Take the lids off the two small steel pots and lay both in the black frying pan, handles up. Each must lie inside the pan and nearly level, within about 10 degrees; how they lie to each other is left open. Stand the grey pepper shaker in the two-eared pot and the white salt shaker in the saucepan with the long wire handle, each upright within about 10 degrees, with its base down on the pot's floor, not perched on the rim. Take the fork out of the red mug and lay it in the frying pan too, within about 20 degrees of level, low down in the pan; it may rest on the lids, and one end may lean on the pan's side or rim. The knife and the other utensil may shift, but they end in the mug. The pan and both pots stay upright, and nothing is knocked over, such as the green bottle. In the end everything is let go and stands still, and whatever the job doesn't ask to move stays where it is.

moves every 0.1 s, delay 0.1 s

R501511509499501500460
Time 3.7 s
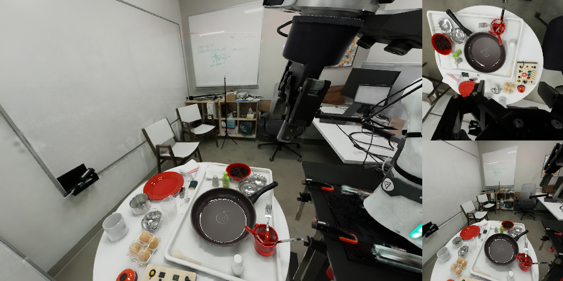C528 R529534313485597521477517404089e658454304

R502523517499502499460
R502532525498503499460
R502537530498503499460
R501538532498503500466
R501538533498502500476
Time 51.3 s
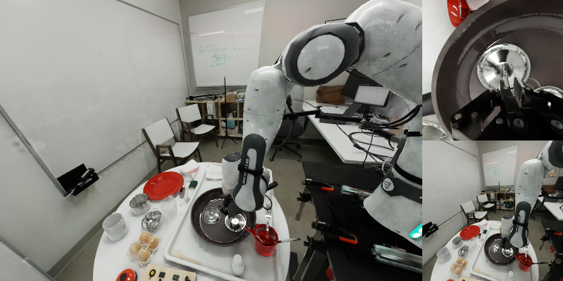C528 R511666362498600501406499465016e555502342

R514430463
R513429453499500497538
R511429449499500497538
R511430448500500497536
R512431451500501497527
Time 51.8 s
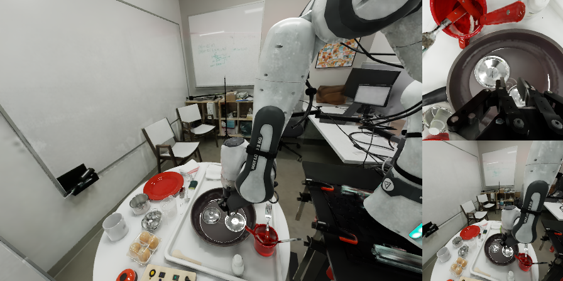C528 R510644349498600500407498464032e563483332

R512434451500501498518
R511438450499501498509
R511450452
R511462455
R511485461
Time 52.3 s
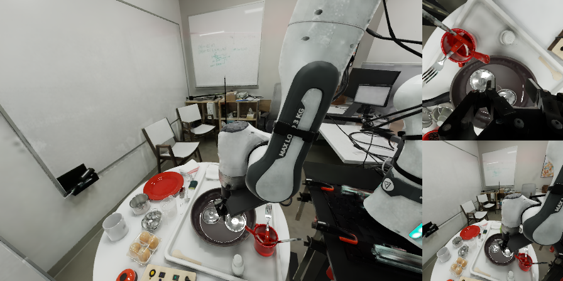C528 R509624330498600500407498464055e574468318

R510504466
R510523475
R507536481
R504545487
R500551490
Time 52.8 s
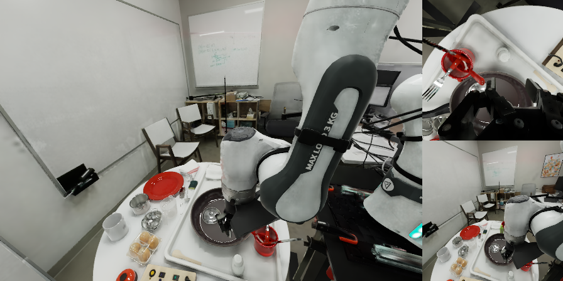C528 R511626318500600500407500464055e574468313

R496551492
R494547494
R493540496
R493528497
R494522497
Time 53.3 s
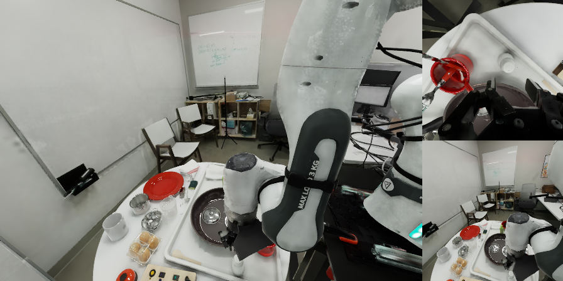C528 R512642316501600501407501464055e564478311

R494518497
R495517496
R496516496
R496515497
R496515497
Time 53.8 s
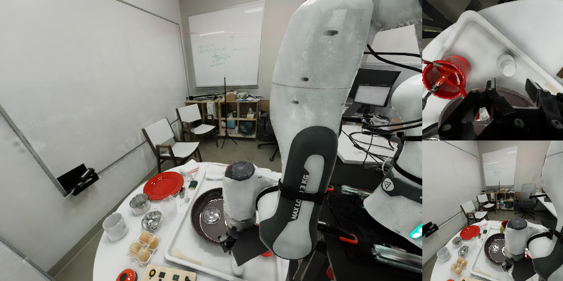C528 R512647316501600501407501464055e561483311

R496514497
R497512497
R497510497
R497507497
R497506497
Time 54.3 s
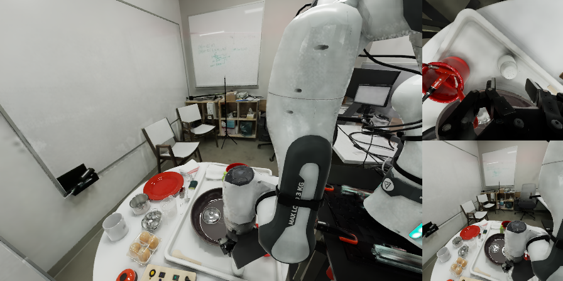C528 R512650316501600501407501464055e559486311

R497505496
R497505496
R498504497
R498503499
R499502500
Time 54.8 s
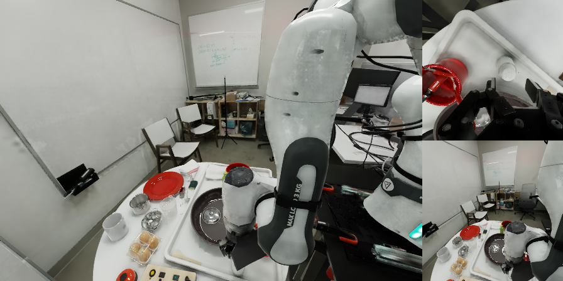C528 R511651315500600500406500465055e558487312

hold
hold
hold
hold
hold
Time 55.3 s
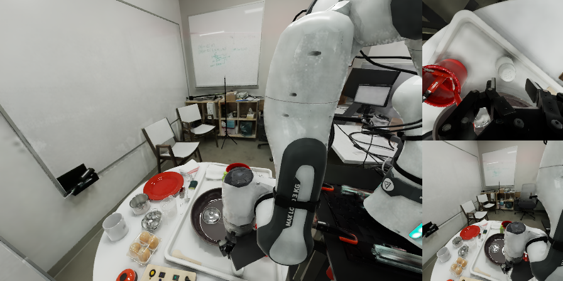C528 R511652315500600500406500465055e558488313

hold
R500507499
R500515499
R500522498
R500526499
R499527499
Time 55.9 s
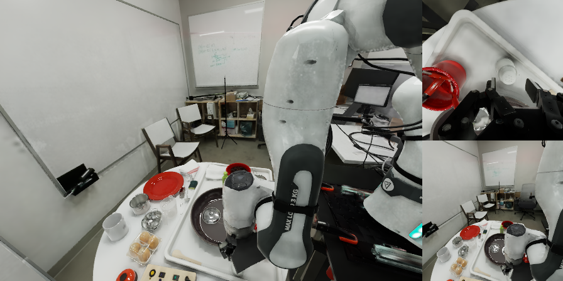C528 R511655315500600500406500465055e556490313

R498526500
R498519500
R497512500
R498506500
R498502500
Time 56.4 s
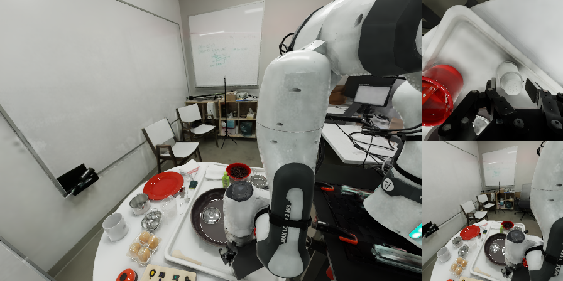C528 R511663315500600500406500465055e553497313

hold
hold
R499499500500500500460
R499500500500500500460
R500500500500500500460
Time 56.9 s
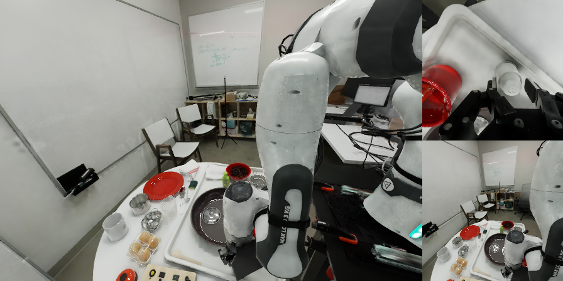C528 R511663315500600500406500465047e553498313

R500500500500500500460
R501500500500500500464
R500500500500500500464
R500500500500500500464
hold
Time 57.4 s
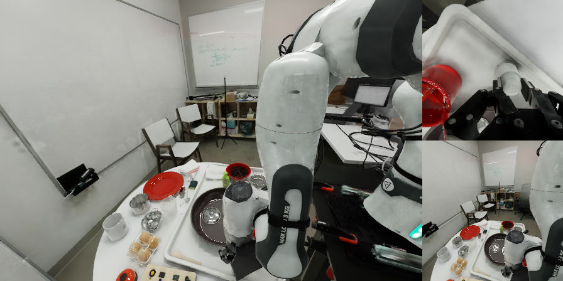C528 R511663315500600500406500465036e553497313

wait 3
R500497501
R499493501
R496481502
R494468503
R492453504
R494442505
R501451505
R508464504501500497490
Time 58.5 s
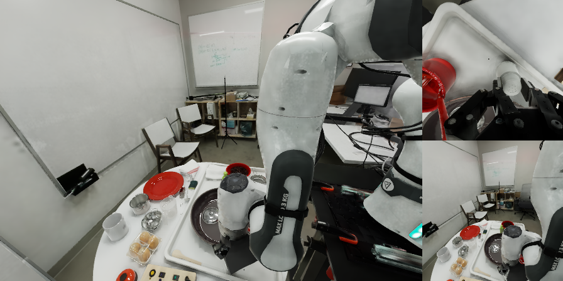C528 R505654315497600499406497465036e555492313

R513478503501500497490
R515488503501499496490
R514492503502499496490
R511492503502499497490
R508491502
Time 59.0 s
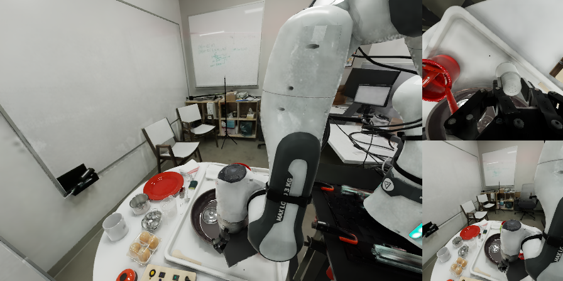C528 R506649316499600499406499465036e559486313

R505492500
R503494500
R501497500
hold
R499502501
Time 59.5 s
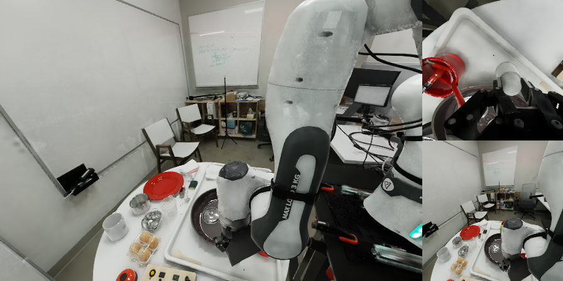C528 R508647316500600500407500464036e560484312

R499503500
R499503500
R499503499
R499503499
R499503499
R499503499
R499503499
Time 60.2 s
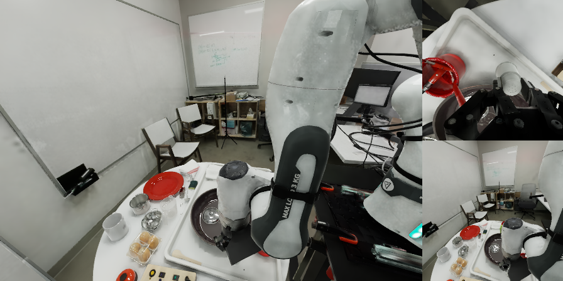C528 R508646316500600500406500465036e561483312

R489488510500497500490
R479474520500494500490
R484469533499490500490
R492467543499488500490
R502471546499487500490
R513477547499486500490
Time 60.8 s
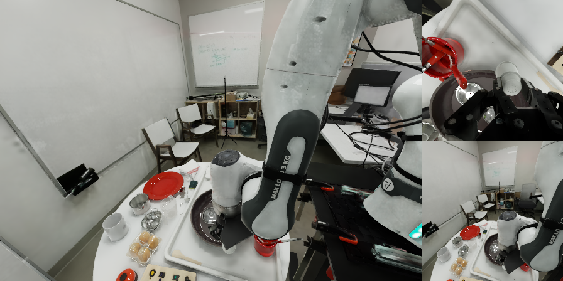C528 R504641324500600501409500458036e562481316

R520481544499485499490
R523483540499485499490
R525484538499485500490
R525484537498485500490
R524485535498485501490
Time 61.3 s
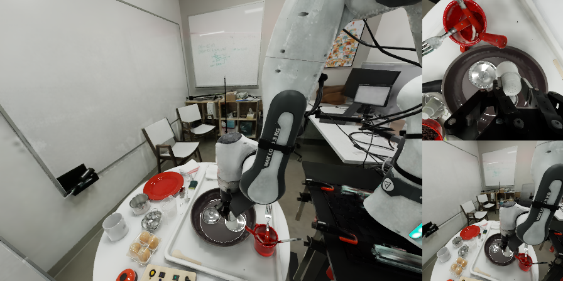C528 R510637342501600501416502446036e566476326

R524486536498485501490
R524486537499484502490
R523487536499485502490
R523487536499485502490
R523487537499484503490
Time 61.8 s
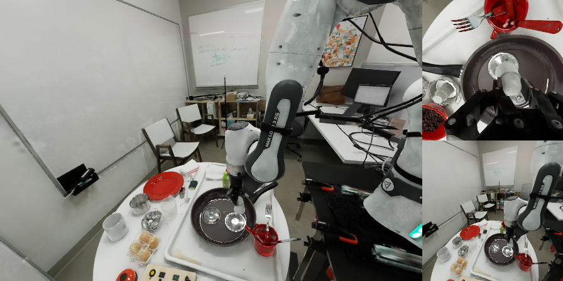C528 R519635357503600501425503434036e571473336

R522487536499485503490
R522487537499485503490
R522487537499484503490
R520488536499485503490
R521488537500485503490
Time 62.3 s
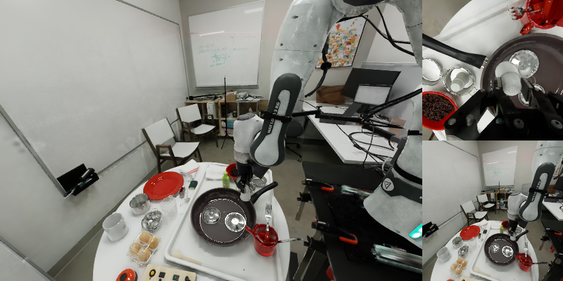C528 R529633372503600500436502423036e577471346

R521488537500485503490
R521488536500485503490
R521488536500484503490
R522488538500484503490
R521488537500485502490
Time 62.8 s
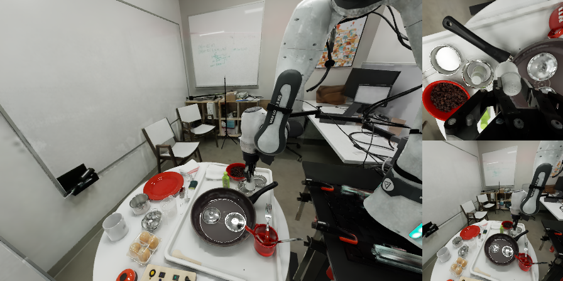C528 R538632387502600500448501414036e584471354

R521488538499485502490
R520488539499484502490
R518488539499485501490
R518492541500485501490
R518495542500484501490
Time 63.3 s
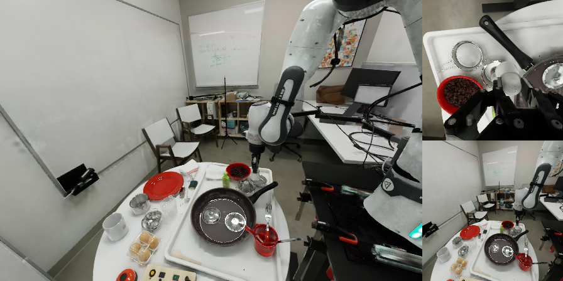C528 R547630401501600500462500408036e592470361

R516499540500484501490
R515509539500484501490
R514519539499484501490
R512526536499485502490
R508536531499485502490
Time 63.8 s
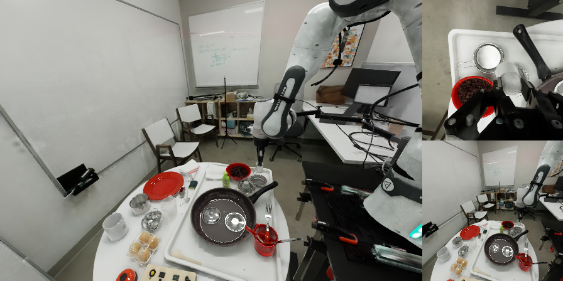C528 R556631414502600500477501403036e597472368

R504543528499485502490
R499545524500485502490
R495547520501485503490
R493545517501486503490
R494537515501489503490
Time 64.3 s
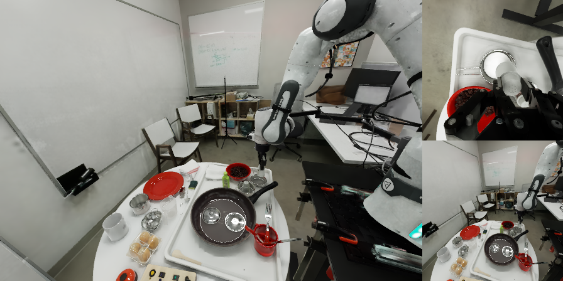C528 R561645420503600498491498400036e597483378

R494532514502491503490
R494527514502493503490
R494523513502494503490
R494516512502495503490
R494514512503496503490
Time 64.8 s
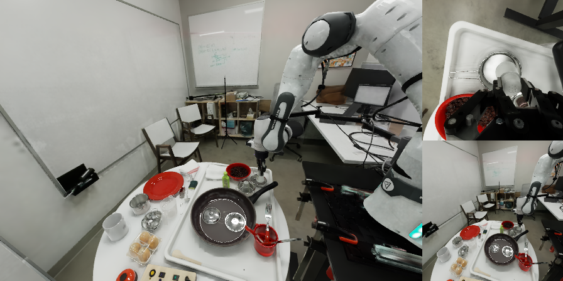C528 R561655421503600497498497400036e595492383

R494512512503496503490
R494512511503497503490
R494512510502497503490
R494513510502497503490
R494511510503497503490
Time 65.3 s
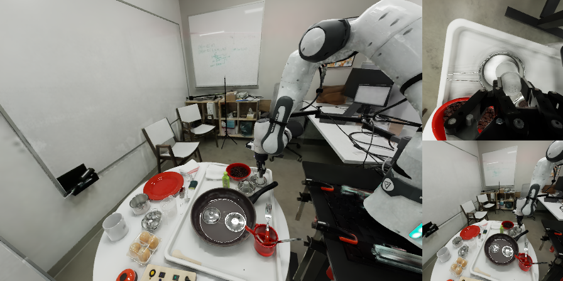C528 R561659421502600497498497400036e594495384

R494508510503496503490
R495506510503496502490
R495504510502496502490
R495504510502497502490
R495503509502497502490
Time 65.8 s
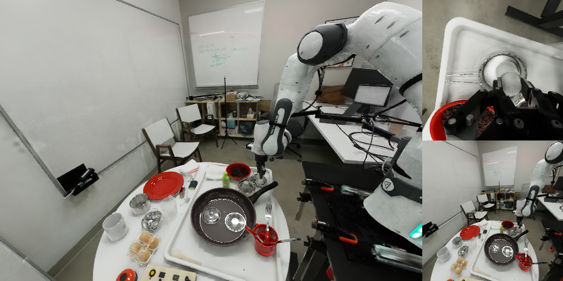C528 R561661422502600498499498400036e594497385

R496503507502497502490
R496503506502497502517
R497502506502498502517
R498502505501498501517
R499502503501499501511
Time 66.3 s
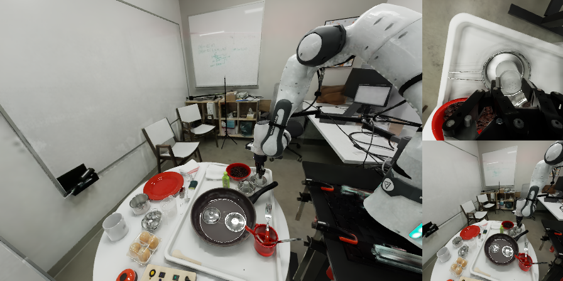C528 R560661423501600499500499400046e593498385

R499501501
hold
hold
hold
hold
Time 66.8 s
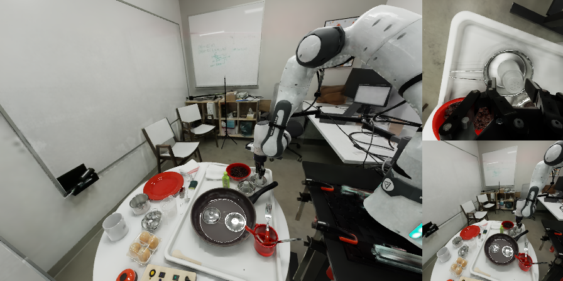C528 R559662424500600500501500400053e593498385

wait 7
R500480499
R500461499
R499453486500499499500
R499450469499499497500
R500458458497495492500
R501466455497492487500
R502472457498490482491
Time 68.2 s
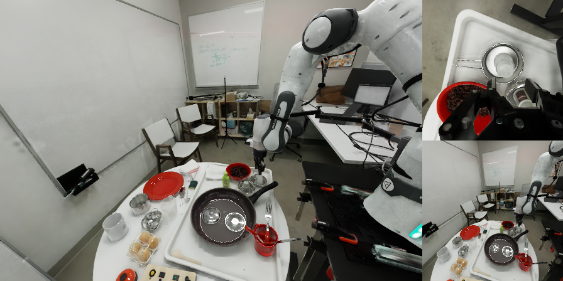C528 R557651420501600501506501400053e593489380

R503475459498488480491
R502476459498486479493
R503477460498485479500
R504477460498485480500
R504477461499484480500
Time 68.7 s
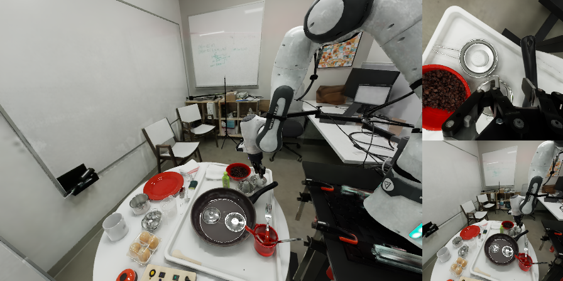C528 R555645405524597501526494404044e583482367

R503477460499483482500
R502476460499482483500
R501476458499481485500
R501476456498481487500
R501476454498480489500
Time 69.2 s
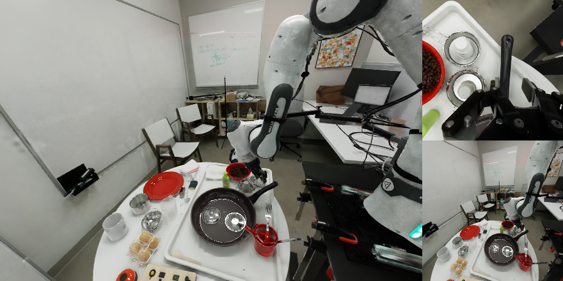C528 R552640391542590508547485413044e576479357

R502476454498480491500
R502475454499479494500
R502475455500479496500
R502475455501479499500
R502475455502479501500
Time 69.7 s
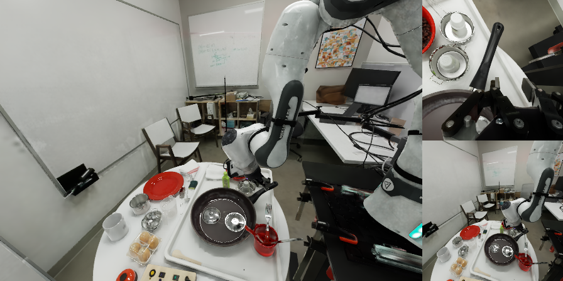C528 R549636374545587519568480429044e574475347

R501477454504480504500
R500480453505480506500
R500483452506481508500
R499486452507481509500
R501488466506488507500
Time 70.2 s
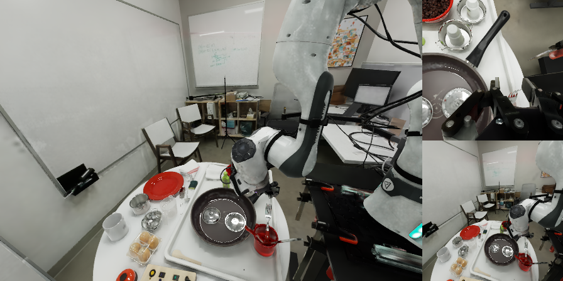C528 R546632358532588535587487452044e575469336

R502493471506490507500
R501497476506491507500
R501500478505492507500
R502499485504495505500
R503503491502498503500
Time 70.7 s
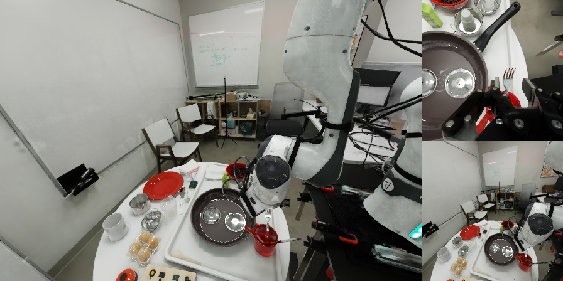C528 R545632347519587546594497466044e575468328

R503507497
R503510499
R503512499
R502513498
R500513498
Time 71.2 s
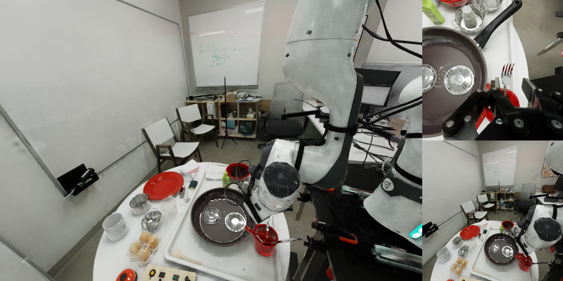C528 R546634345517587547595499469044e573469327

R498513498
R497510499
R497508499
R497506499
R498505499
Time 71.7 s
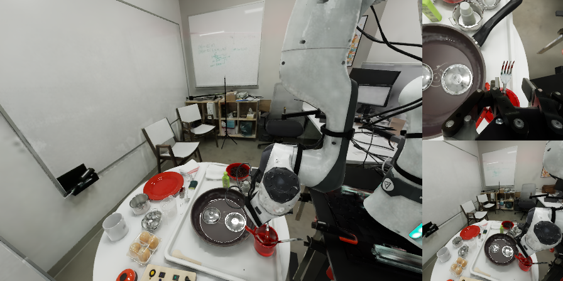C528 R547637345517587547595498468044e571471327

R498504500
R498503500
R498503500
R498503500
R498503500
